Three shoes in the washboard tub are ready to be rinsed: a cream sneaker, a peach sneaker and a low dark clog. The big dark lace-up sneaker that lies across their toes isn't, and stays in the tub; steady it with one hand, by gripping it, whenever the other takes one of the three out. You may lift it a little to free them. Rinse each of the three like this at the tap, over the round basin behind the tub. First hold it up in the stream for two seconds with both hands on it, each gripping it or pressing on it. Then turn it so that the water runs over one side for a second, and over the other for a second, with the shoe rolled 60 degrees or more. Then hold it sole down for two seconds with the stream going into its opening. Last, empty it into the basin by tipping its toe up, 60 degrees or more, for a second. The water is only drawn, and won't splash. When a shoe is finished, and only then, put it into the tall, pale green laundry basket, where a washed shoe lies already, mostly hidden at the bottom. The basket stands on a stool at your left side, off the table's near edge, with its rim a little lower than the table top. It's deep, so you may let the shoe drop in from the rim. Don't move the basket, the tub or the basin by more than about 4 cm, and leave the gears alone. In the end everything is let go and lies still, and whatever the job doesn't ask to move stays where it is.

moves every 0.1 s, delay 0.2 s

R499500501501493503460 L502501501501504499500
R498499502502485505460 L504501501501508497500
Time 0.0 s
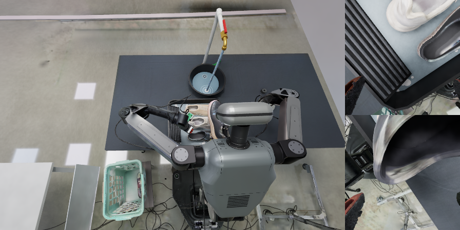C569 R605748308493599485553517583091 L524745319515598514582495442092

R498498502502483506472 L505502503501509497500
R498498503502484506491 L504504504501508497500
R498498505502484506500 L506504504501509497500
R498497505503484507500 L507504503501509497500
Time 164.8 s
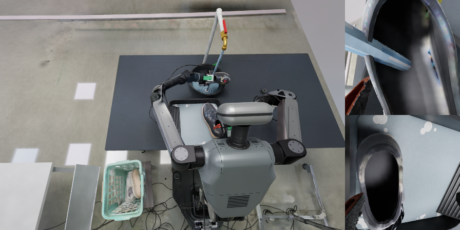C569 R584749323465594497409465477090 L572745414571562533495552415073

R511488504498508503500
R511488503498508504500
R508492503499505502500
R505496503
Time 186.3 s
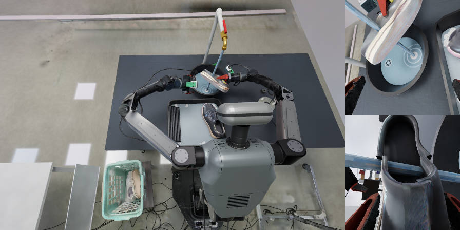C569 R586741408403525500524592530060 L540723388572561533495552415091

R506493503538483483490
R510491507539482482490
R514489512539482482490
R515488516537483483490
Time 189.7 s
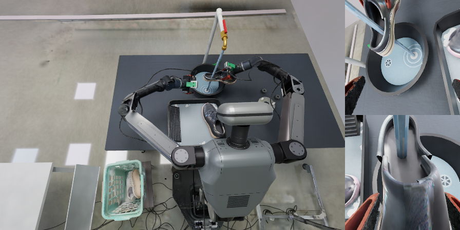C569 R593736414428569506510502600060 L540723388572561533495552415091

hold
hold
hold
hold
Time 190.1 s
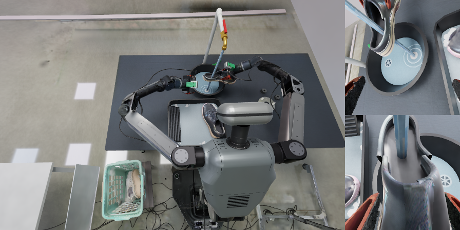C569 R593736414428569506510502600060 L540723388572561533495552415091

hold
R500501500501500499490
R499504499503497497490
R497507497506493494490
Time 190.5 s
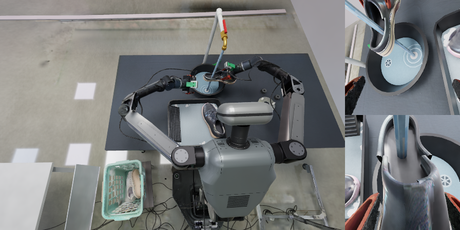C569 R593736414428569506510501600060 L540723388572561533495552415091

R496511498510489490490
R492513497512486487490
R490514499515483484490
R490513501517481482490
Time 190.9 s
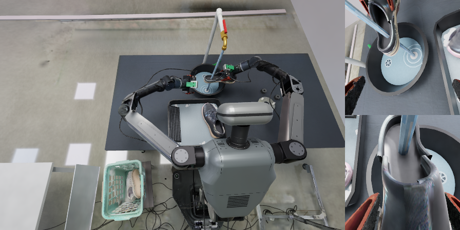C569 R594739415435576507499489599060 L540723388572561533495552415091

R491511505518480481490
R491508508520479480490
R490504512521479478490
R489500514522479478490
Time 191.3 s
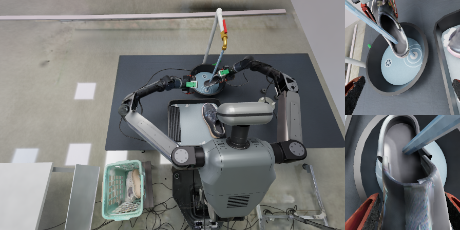C569 R593744416454588513468469590060 L540723388572561533495552415091

R486494517522479479490
R486489519522480479490
R485484520522482479490
R483480519522484481490
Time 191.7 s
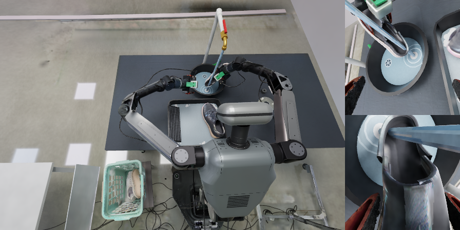C569 R590744423476592532433460563060 L540723388572561533495552415091

R482478517520486483490
R483477515518488484490
R484477513516490486490
R485479510514492489490
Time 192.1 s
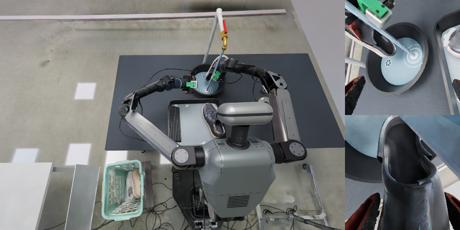C569 R585737431490583554413466535060 L540723388572561533495552415091

R488483507511494492490
R492489504507497495490
R497495502503499498490
R499497501
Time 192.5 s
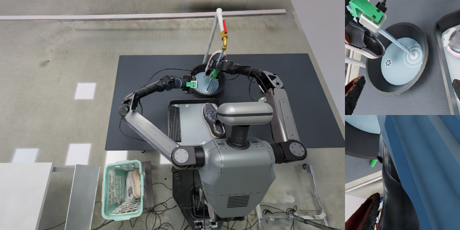C569 R580730435494575566406473521060 L540723388572561533495552415091

R500497501
R500497502
R500498502
R500498501
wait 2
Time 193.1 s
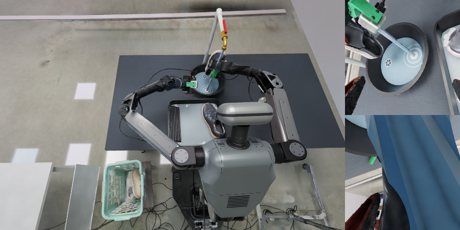C569 R580729435494574567406474520060 L540723388572561533495552415091

hold
hold
hold
hold
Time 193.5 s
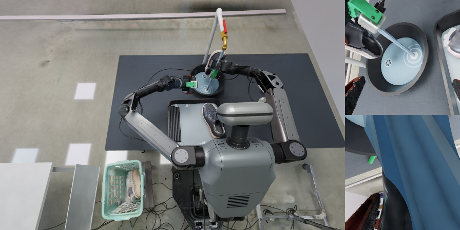C569 R580729435494573568406474520060 L540723388572561533495552415091

hold
hold
hold
hold
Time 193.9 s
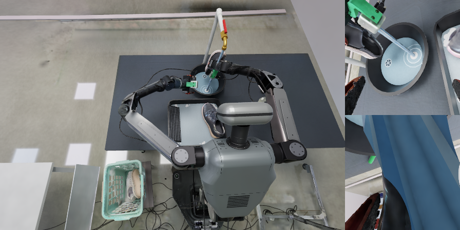C569 R580729435494573568405474520060 L540723388572561533495552415091

R499501499500500502490
R497504496498501507490
R494508491495502514490
R494513485492504520490
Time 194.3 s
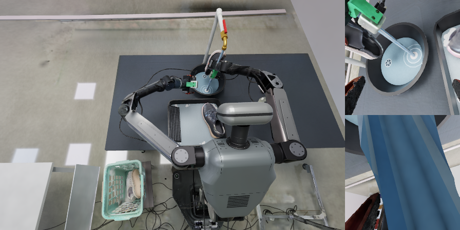C569 R579729434493573568406472520060 L540723388572561533495552415091

R494515480489506524490
R493517474486507527490
R492514469483508530490
R492511464480508532490
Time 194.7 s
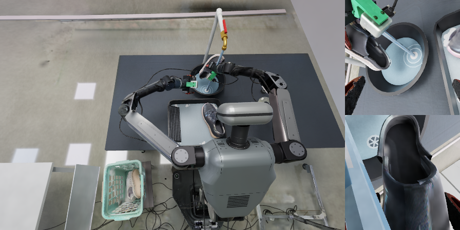C569 R573732428474576560420448530060 L540723388572561533495552415091

R494506462478509532490
R496502462476511531490
R497498463476511529490
R498495464477509526490
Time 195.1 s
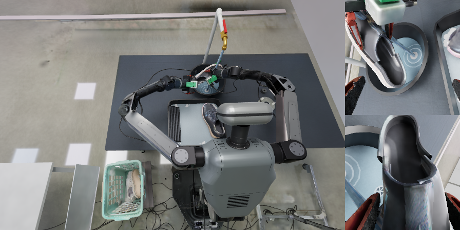C569 R568734413446572543454432557060 L540723388572561533495552415091

R500494467478508523490
R502493474480507519490
R502495481485505514490
R502497488490504509490
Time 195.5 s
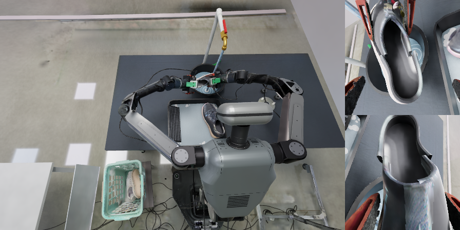C569 R565730399427561529485443581060 L540723388572561533495552415091

R502501493495502504490
R502503497
R501503498
R500503498
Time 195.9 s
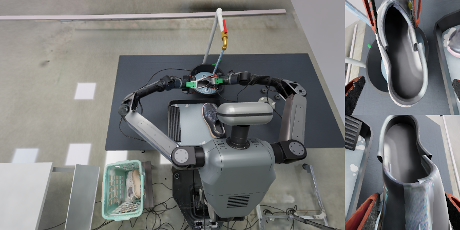C569 R566728395422557527494451587060 L540723388572561533495552415091

R500503498
R500503498
R501502499
hold
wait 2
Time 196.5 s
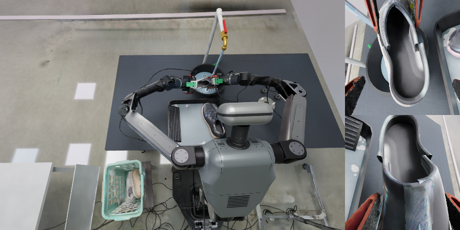C569 R566729395422557526494451587060 L540723388572561533495552415091

hold
L505502502500496500500
L509505504500492499500
L513507503500492499500
L515510502500493500500
L515511502500494500500
L515511502500495500500
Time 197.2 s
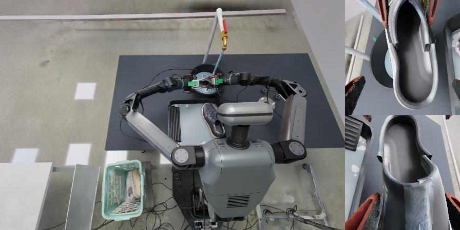C569 R566729395422557526494452587060 L542724390567561542507552415091

L511509500
L510509500499499500500
L509509502
L509509502499499500500
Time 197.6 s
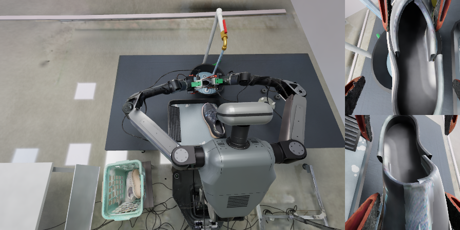C569 R566729395422556526494452587060 L546726392564560547513553416091

L508509502
L507509502
L507509502
L506508502
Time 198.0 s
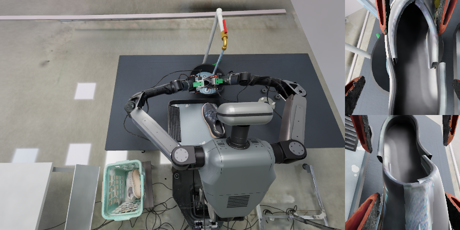C569 R566729395422557526494452587060 L549728393564560548514552416091

L506507502
L505507502
L505506502
L504506501
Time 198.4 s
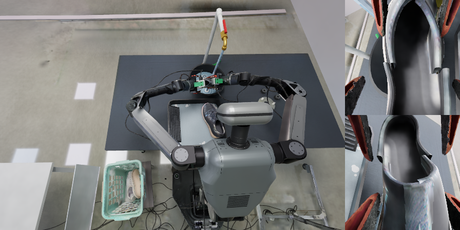C569 R566729395422557526494452587060 L551730394564560548514552416091

L504506501
L504506501
L504505501
L504505501
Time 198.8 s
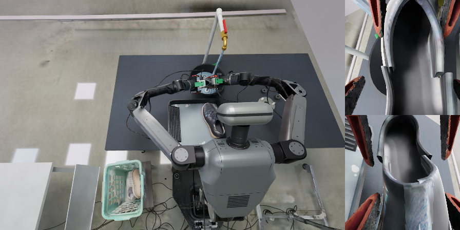C569 R566729395422557526494452587060 L552731395564560548514552416091

L503505501
L503505501
L503505500
L504505500
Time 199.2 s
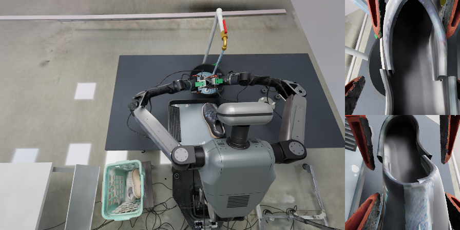C569 R566729395422557526494452587060 L552732396564561548514552416091

L504505501
L504505501
L503505501
L503505501
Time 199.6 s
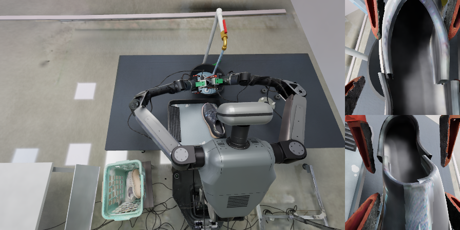C569 R566729395422557526494452587060 L553732396564561548514552416091

L503505500
L502504500500500500460
L502504499500500500460
L502503499499500500460
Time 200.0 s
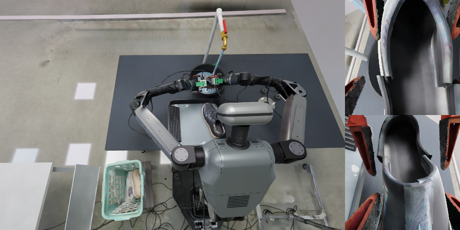C569 R566729395422556526494452587060 L554733397563561548514552416084

L501502499499500500460
L501502500500500500460
L501502500500500500460
L501502499
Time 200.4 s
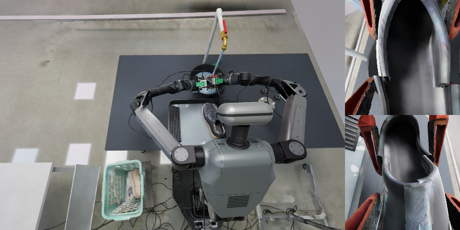C569 R566728395422556526495452587060 L554733397563561548514552416065

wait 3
R499499500500500500532
R499500500500500500532
R500499500500500500524
R501501500500500499506 L501498501
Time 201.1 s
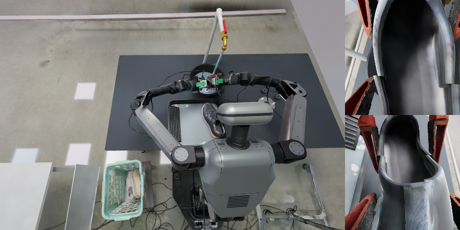C569 R566728395422556526494451587076 L554734396563561548514552416065

R501502500 L501495502
R501502500 L501495502
L501495502
R504498499 L497495501
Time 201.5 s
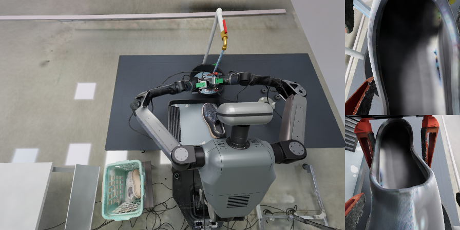C569 R566728395422556526495451587090 L554735396563562547514551415065

R508494497 L495495501
R511490497 L492496501
R513489499 L490497501
R513490499 L490497500
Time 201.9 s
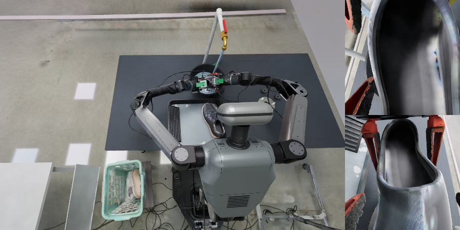C569 R567727394421556525494452588090 L554734396564561547514551415065

R512490498 L490496499
R513490499 L491496500
R512490498 L491496500
R513490498 L491496500
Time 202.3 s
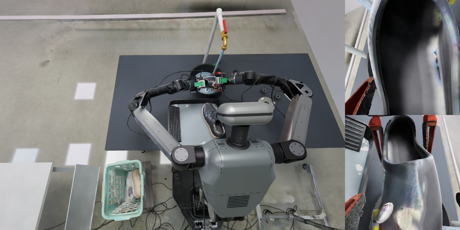C569 R571723393421556526494452588090 L551733396563561547514552415065

R512490498 L491496500
R509493500 L493497500
R508494500 L494497500
R508494499 L494497499
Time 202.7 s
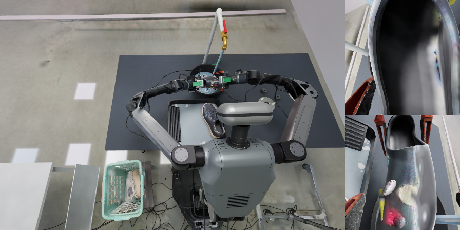C569 R575720392422556526494452588090 L548732396563561548514552415065

R508494499 L494497499
R508494499 L494497500
R508494499 L495497500
R507494500 L495497500
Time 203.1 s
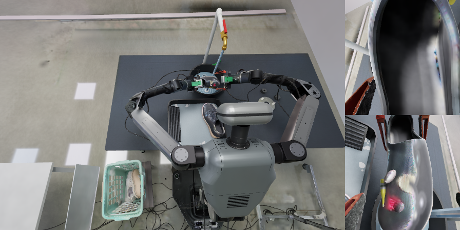C569 R577718391422556526494452587090 L546731396563561548514552415065

R506495500 L495498500
R506495500 L495498500
R506496499 L496498500
R506496500 L496498500
